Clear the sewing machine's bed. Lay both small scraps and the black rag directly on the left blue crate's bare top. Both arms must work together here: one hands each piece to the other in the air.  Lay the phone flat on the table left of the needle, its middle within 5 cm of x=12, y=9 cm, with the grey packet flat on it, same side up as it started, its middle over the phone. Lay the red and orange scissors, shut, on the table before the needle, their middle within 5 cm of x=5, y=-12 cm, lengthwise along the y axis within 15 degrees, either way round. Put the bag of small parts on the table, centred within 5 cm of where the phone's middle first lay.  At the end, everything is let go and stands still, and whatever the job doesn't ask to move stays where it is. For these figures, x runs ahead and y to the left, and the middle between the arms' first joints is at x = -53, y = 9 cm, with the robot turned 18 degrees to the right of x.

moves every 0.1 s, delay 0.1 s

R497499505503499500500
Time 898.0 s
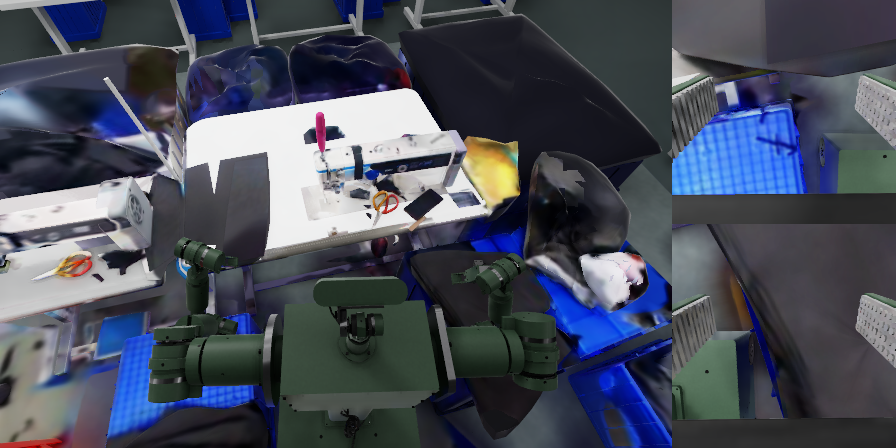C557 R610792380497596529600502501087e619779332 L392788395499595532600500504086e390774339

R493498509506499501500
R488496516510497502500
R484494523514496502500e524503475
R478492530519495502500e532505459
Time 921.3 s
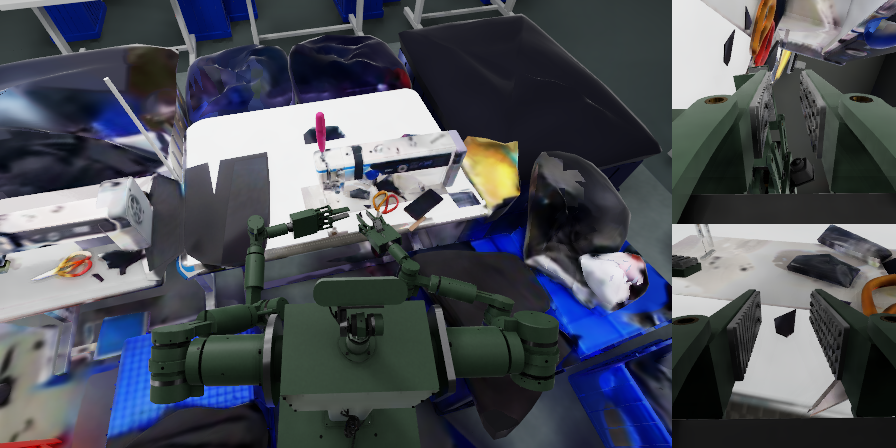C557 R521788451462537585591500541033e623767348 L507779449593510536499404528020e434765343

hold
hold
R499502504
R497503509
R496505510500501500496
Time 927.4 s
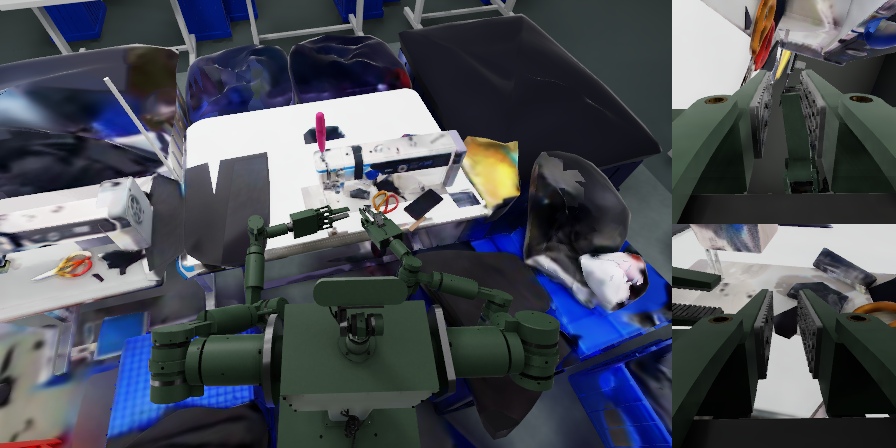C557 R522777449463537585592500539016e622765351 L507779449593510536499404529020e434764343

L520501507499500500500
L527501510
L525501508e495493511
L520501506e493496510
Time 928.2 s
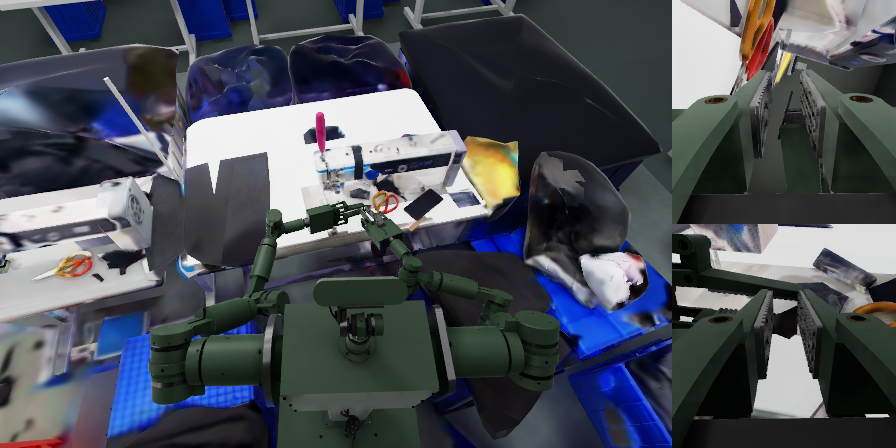C557 R522777449463537585592500539016e622765351 L522781455593511536499404530018e433759349

L500500500500500500495
L500500500500500500495
L500500500500500500495
L500500500500500500495
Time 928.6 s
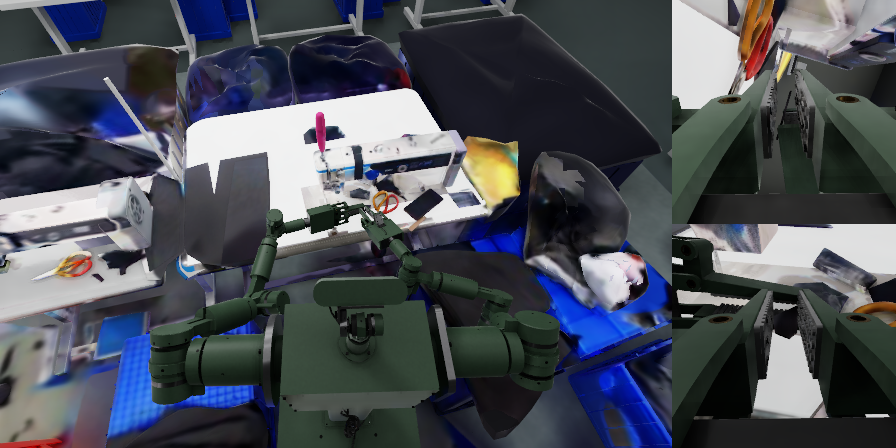C557 R522777449463537585592500539016e622765351 L522781455593511536499404530010e434759349

L500500500500500500495
L500500500500500500495
hold
hold
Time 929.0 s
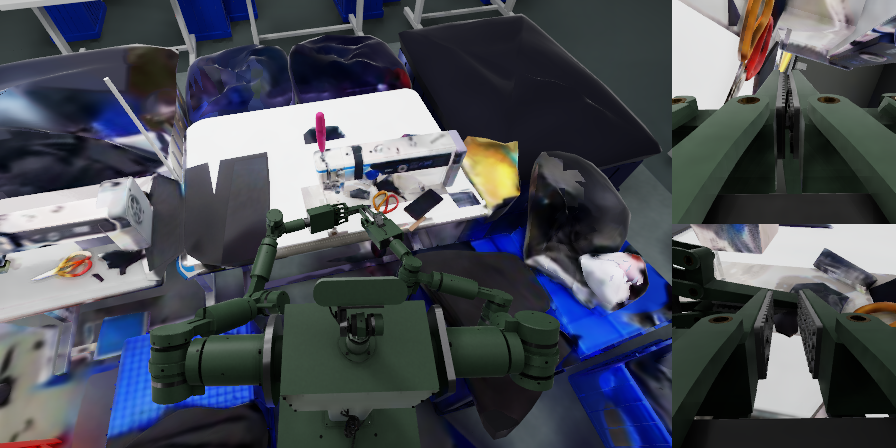C557 R522777449463537585592500540016e622765351 L522781455593511536499404530002e434759349

hold
hold
L500500500500500500507
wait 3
R500500500500500500523
R500500500500500500523
R500500500500500500517
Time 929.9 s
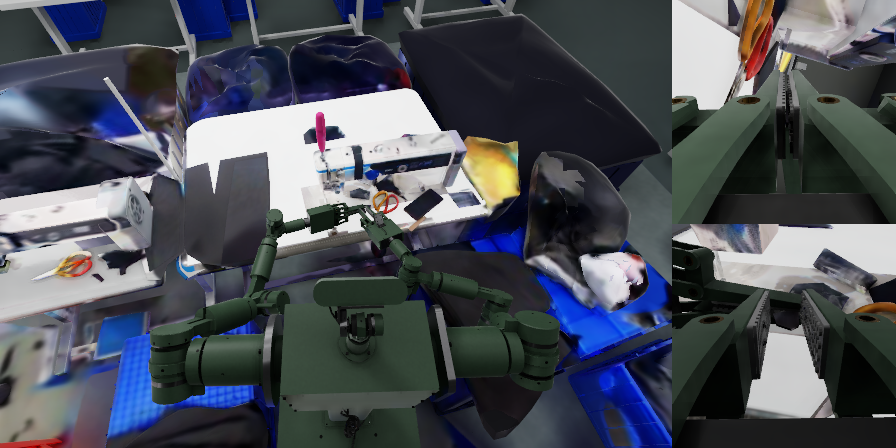C557 R522777449463537585592500540028e622765351 L522781455593511536499404530001e434759349

hold
hold
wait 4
R502500495 L493499500
R504500490 L487498499
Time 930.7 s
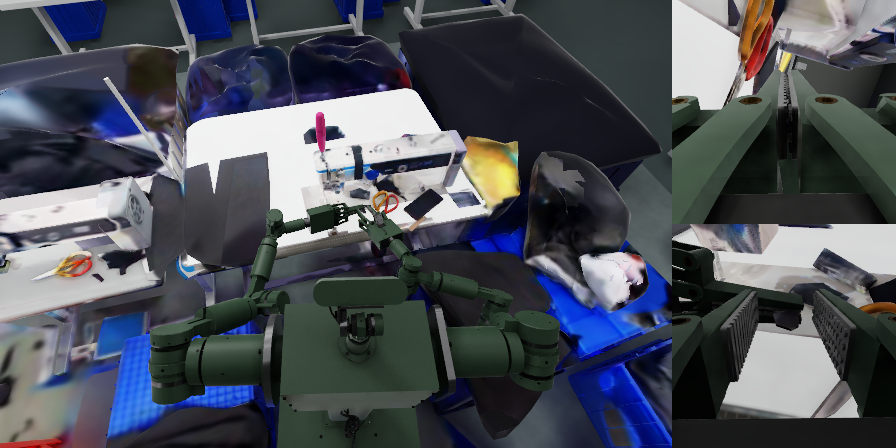C557 R522777449463537585592500539037e622765351 L522780455593511536499404529001e433760349

R509501489500503500506 L473499493
R515502489500507500506 L462499488
R524504496499515501520 L452499482e482524481
R531505503498521501518 L447499476e479525478
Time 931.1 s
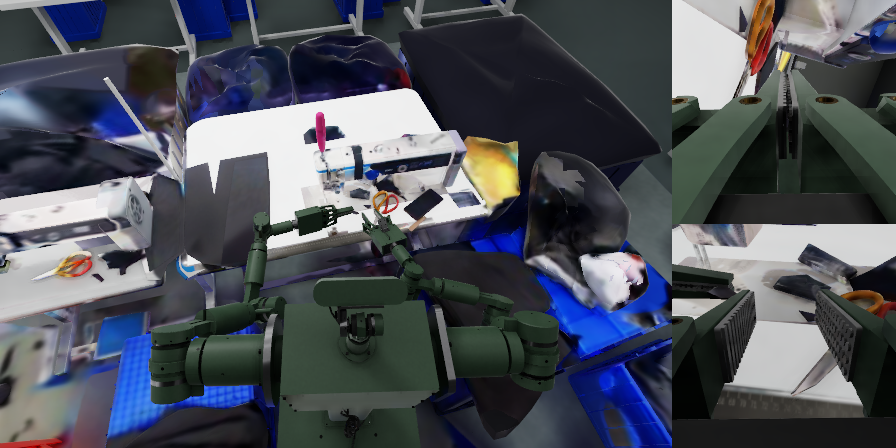C557 R529777445472537588595500530043e621768348 L508779450593510536499404529001e430765344

R534505506498524500527 L444499474
R536505507498526500518 L444498475
R535505509498525501520 L445499475
R536505511498525501512 L445499475
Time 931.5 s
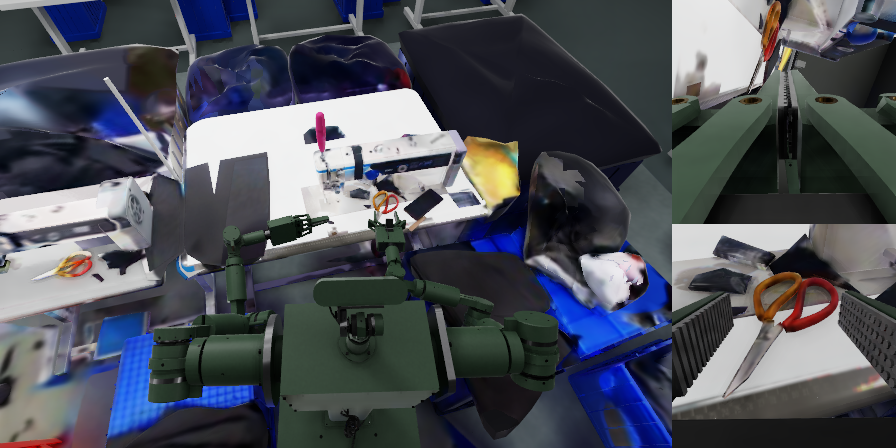C557 R545780449507540591600500493071e606769348 L484778438593510536499404529001e422774334

R538506513498525501511 L446501473502497503500
R537505515498525502507 L448502472504493505500
R538505517497525502505 L458505474505491507500
R537505518497525502500 L467506476507491508500
